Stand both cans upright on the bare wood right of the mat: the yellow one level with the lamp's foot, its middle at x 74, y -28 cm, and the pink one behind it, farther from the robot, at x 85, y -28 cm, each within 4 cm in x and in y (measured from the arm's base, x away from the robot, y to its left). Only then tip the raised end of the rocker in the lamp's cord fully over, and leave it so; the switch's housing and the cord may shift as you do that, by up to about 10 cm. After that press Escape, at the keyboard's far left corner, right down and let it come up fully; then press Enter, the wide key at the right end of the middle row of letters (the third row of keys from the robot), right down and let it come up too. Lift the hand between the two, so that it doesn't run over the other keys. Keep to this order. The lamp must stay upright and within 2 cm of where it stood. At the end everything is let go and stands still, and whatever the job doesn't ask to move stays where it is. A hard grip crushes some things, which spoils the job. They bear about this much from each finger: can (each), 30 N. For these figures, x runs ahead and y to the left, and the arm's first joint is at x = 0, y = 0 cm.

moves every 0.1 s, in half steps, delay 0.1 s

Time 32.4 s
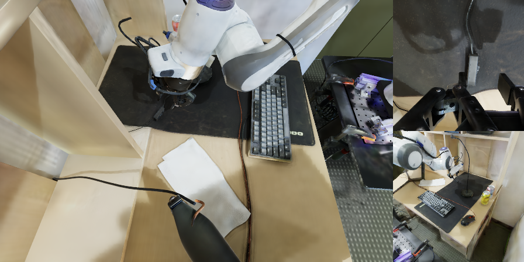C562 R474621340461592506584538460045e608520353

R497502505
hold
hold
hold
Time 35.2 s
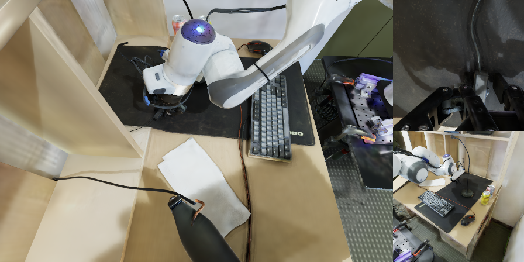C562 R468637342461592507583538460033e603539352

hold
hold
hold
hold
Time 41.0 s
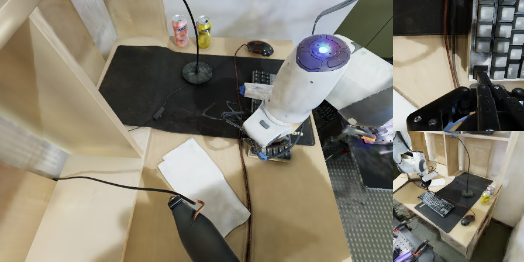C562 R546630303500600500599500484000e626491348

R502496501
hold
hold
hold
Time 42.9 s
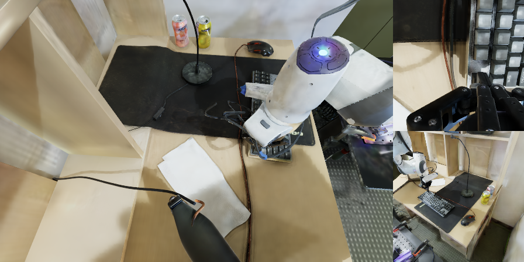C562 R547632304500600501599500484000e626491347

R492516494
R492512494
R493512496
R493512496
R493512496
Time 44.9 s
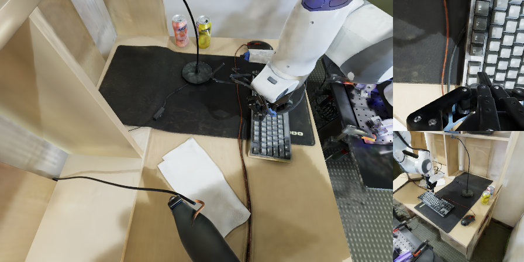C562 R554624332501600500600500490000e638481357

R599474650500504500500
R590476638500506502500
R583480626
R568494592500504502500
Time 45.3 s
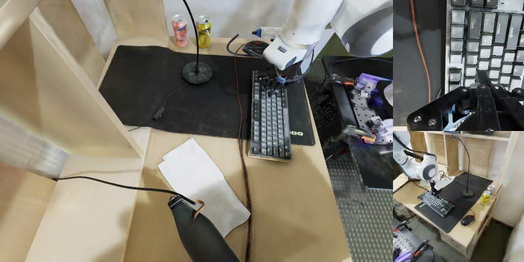C562 R564624355501600500599499486000e645477361

R556506566
R542518537
R532528521498500500500
R521532511
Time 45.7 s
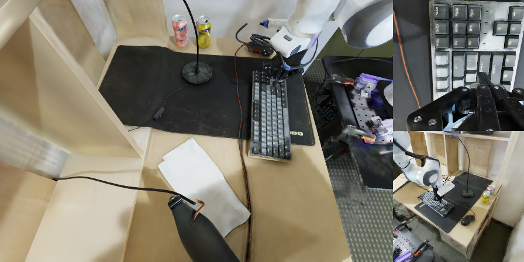C562 R570627363500600500599500484000e647476363

R516536506
R511524503
R509512502
R506500500
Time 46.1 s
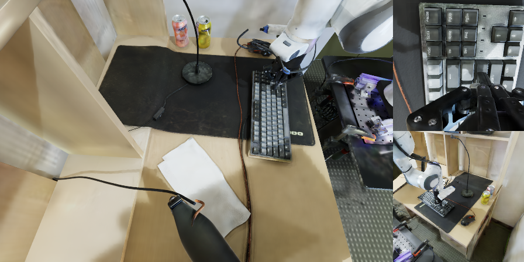C562 R571632364500600499599500485000e645478365

R504494501
R502492501
R505492503
R505492503
R503492503
R505492503
R505492503
R505492503
R507494502
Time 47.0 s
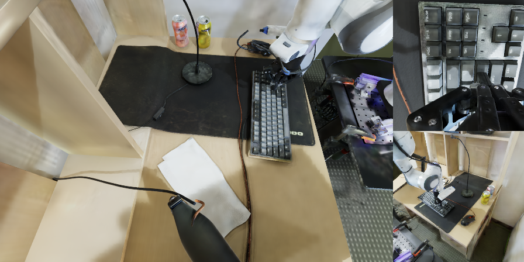C562 R571632364500600499599500485000e645478365

R506498500
R506500500
R504500501
R502500500
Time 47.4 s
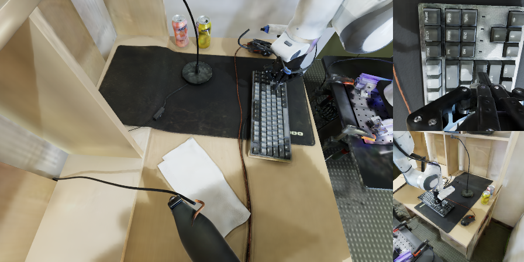C562 R572631364500600500599500485000e645477365

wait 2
R500502500
R498504500
R498508500
R498510500
R498514499
R497516497
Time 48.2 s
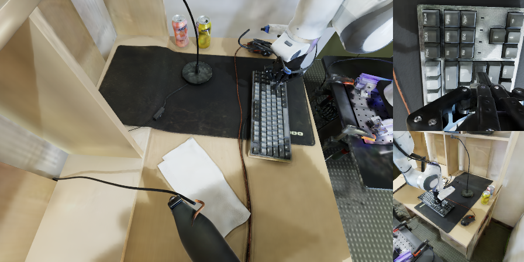C562 R572631364500600500599500485000e645477365

R497518497
R497520497
R497524497
R495526495
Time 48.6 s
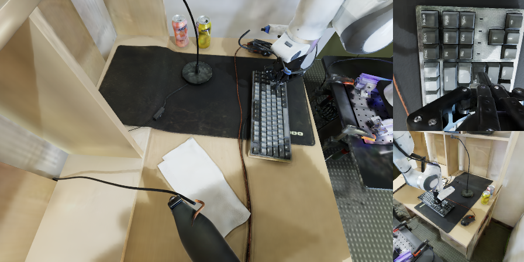C562 R572632365500600501599500485000e645478365

R493526496
R490526494
R488522495
R486520495
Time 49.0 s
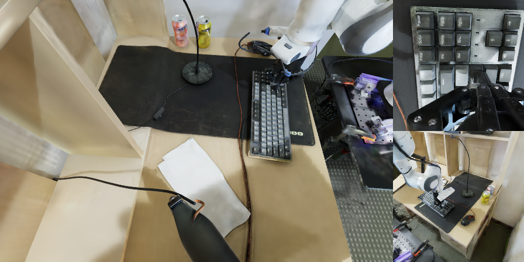C562 R573633365501600501599499485000e644478365

R484518494
R484518494
R484518494
R486516495
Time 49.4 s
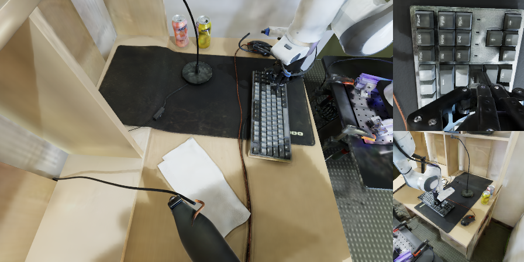C562 R573634364501600501599499485000e644478365

R489514497
R493512498
R497512497
R500512498
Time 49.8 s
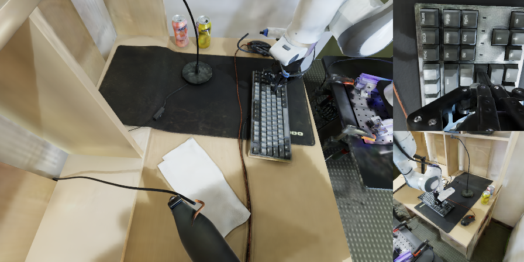C562 R571634364500600500599500485000e643479366

R500512498
R500512498
R500492498
R500474498
R495440497500502500540
R493404498500502498540
R490376502500500498540
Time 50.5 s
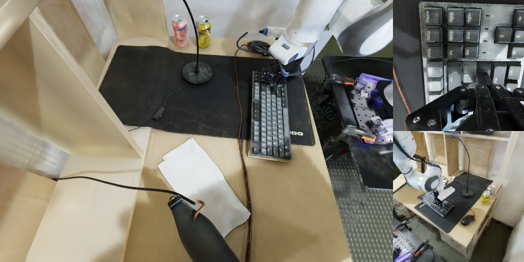C562 R570631363499600500599501483012e645477364

R489360507501498498540
R496374507501498498540
R503398503501496496540
R512428499499496496540
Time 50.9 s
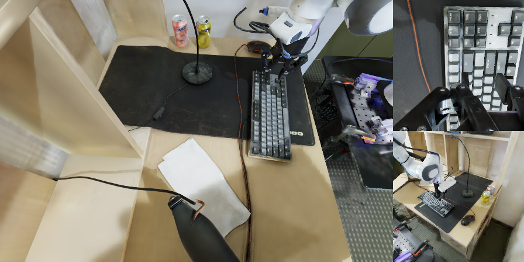C562 R565615365498600501599502483047e653473360

R514450499497496495540
R516466498497498495531
R516474496497498495522
R516476496497498495514
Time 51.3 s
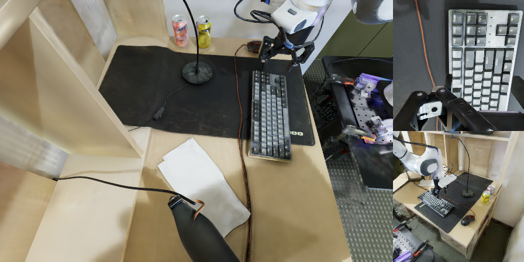C562 R564611365498600502599502483083e657471358

R515476494497498495500
R515478494
R515478494
R517478494
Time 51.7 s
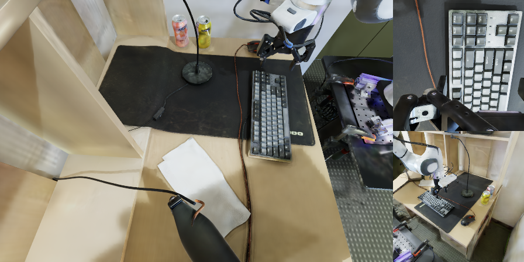C562 R564611365499600502599502483088e657471358

R517480494
R514480497
R510486500
R506492500
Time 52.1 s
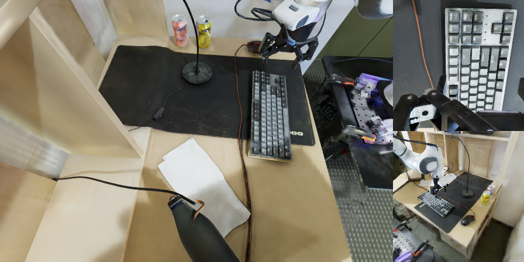C562 R566608364500600500599500484088e658471357

R504500501
R504504499
R504506499
R504504499
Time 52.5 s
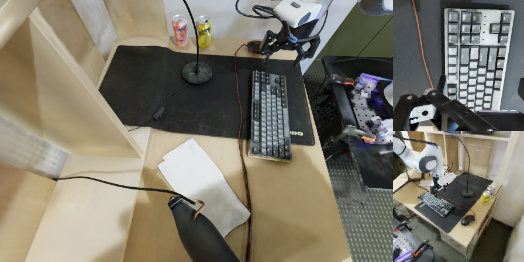C562 R566608364501600500599499484088e659470356

hold
hold
hold
hold
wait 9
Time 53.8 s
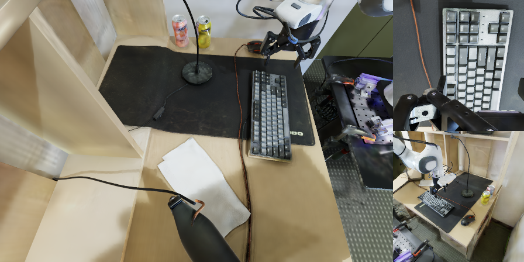C562 R567608364501600500599499484088e659470356

hold
hold
hold
hold
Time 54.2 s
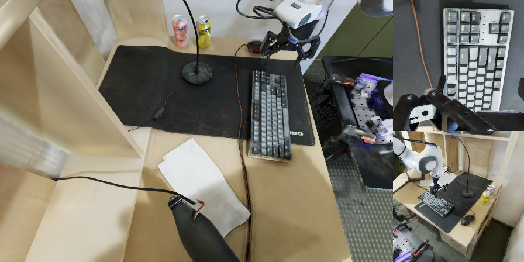C562 R566608364500600500599500484088e659470356

hold
hold
hold
hold
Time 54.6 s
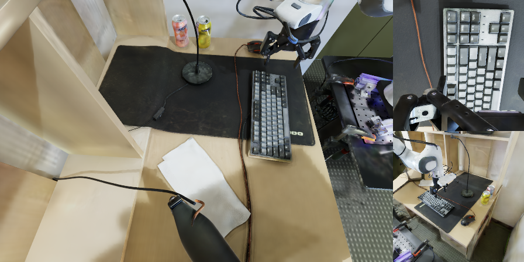C562 R567608364501600500599500484088e659470356

hold
hold
hold
hold
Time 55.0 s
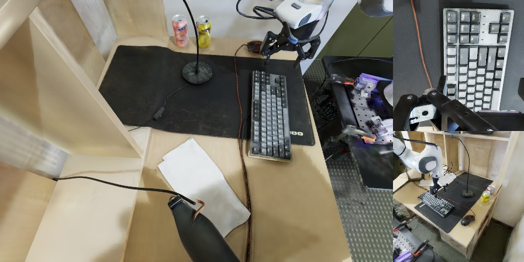C562 R567608364500600500599500484088e659470356

done
